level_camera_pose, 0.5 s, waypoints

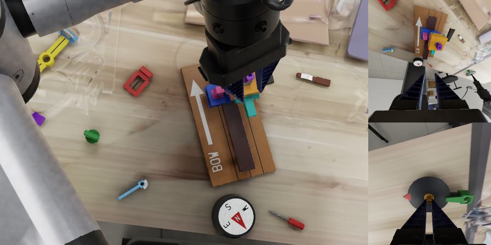R 860 802 -16, 0 100 -2, -94 1 33, 14. L 172 626 153, 27 91 -30, 88 -10 47, 29. Camera 847, 12 98 16, 99 -12 0
R715701246500600498406501533014 L543656288527591470588490547029

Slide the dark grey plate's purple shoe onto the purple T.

R714701246500600499406500533000
